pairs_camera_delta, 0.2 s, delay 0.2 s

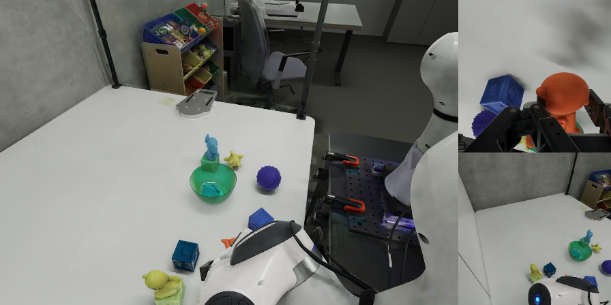R 11 256 591, 3 22 98, -98 19 -1, 47. Camera 663, 0 -76 -65

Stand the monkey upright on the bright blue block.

position x=+19 y=-32 z=+4 rotation rx=+0.2 ry=+1.1 rz=-34.2 grip=-40
